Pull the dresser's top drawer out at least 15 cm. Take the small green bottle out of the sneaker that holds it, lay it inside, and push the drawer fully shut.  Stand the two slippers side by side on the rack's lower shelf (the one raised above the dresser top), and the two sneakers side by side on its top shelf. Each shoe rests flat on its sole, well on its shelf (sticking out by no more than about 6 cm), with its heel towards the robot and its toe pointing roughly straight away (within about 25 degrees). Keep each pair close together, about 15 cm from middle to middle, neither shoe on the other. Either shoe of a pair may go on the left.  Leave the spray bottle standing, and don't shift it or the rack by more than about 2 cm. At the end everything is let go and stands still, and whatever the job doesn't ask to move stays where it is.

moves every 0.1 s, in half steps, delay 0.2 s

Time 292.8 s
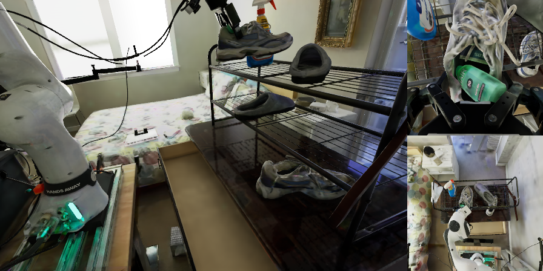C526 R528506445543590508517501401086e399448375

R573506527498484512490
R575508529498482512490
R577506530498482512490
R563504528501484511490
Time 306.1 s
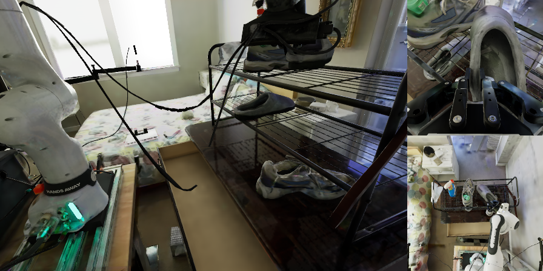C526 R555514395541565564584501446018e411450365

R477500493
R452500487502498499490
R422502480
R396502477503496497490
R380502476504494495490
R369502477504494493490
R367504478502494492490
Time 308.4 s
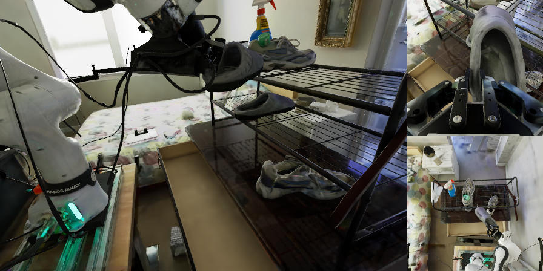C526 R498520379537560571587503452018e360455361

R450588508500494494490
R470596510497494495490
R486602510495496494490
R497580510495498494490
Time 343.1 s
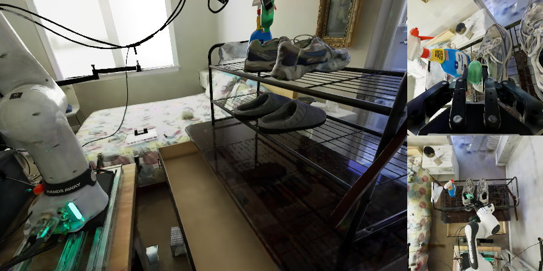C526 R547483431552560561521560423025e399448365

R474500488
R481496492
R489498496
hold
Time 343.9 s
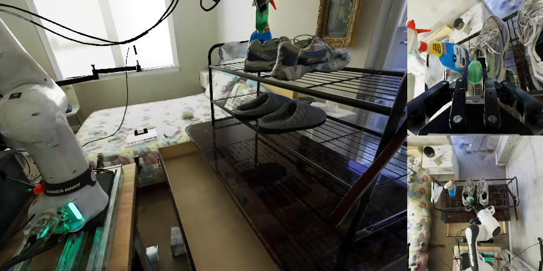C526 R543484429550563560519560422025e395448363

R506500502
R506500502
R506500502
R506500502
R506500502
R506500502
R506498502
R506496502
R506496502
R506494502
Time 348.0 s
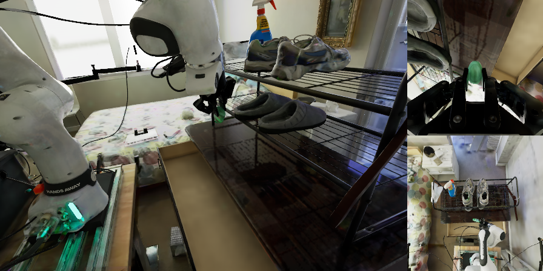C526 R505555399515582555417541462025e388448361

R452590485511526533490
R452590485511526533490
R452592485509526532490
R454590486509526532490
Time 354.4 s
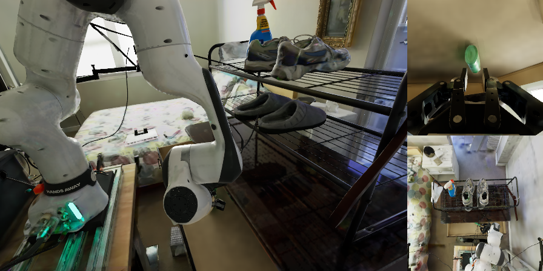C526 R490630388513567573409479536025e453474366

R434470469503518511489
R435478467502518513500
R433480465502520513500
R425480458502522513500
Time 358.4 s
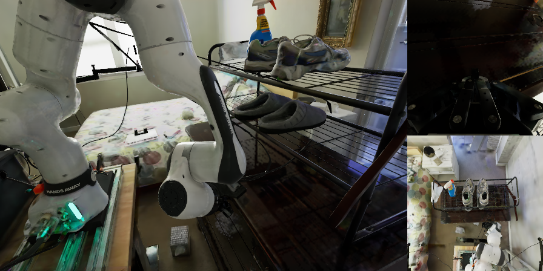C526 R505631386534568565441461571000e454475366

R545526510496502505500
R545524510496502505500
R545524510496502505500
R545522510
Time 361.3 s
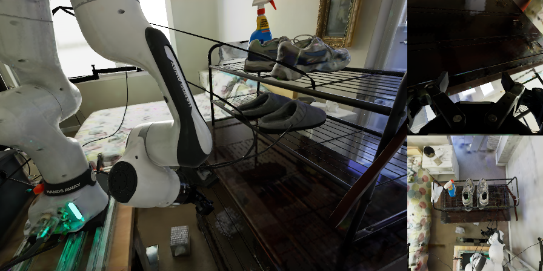C526 R487614377534569564443461572089e433459362

R506500500
R506500502
R504502501
R501502502
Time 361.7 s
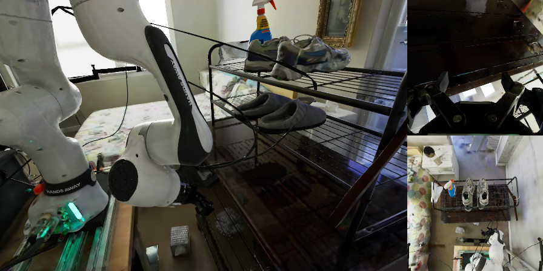C526 R487614376533570563443461573089e433458362

R501504502
R499504502
hold
hold
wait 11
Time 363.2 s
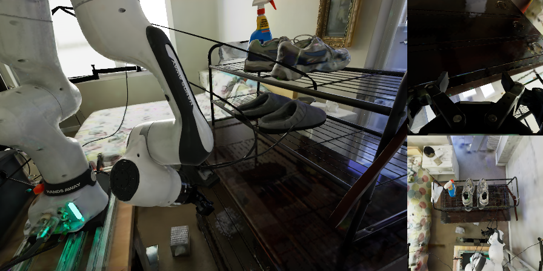C526 R487614377533570563443461572089e433458362

hold
hold
hold
hold
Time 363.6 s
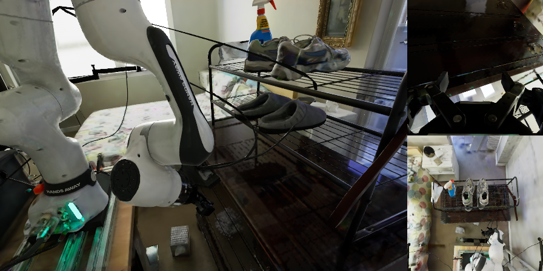C526 R487614377533570563443461572089e433459362

hold
hold
hold
hold
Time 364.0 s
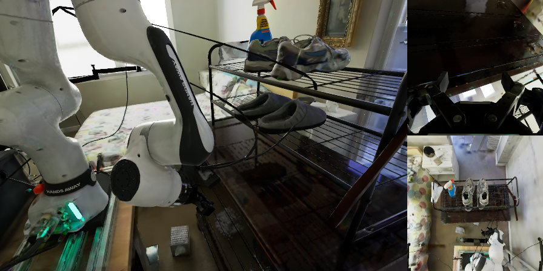C526 R487614377533570563443461572089e433459362

hold
hold
hold
hold
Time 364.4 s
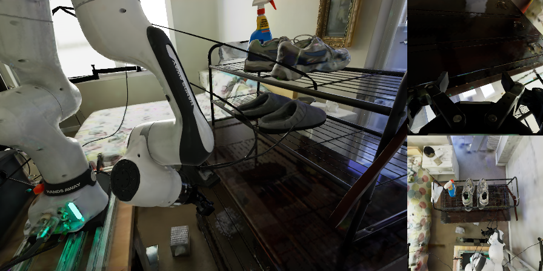C526 R487614377533570563443461572089e433459362

done
